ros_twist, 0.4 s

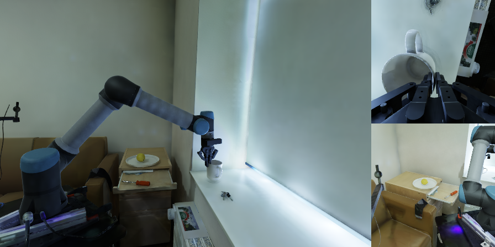R 691 -332 183, 4 -3 -100, -87 50 -5, 6. Camera -195 -844 549, 79 60 -13, 61 -79 2

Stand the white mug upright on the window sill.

twist: {linear: {x: -0.001, y: 0.001, z: -0.019}, angular: {x: 0.00, y: 0.00, z: 0.00}}
gripper: {position: 0.000}
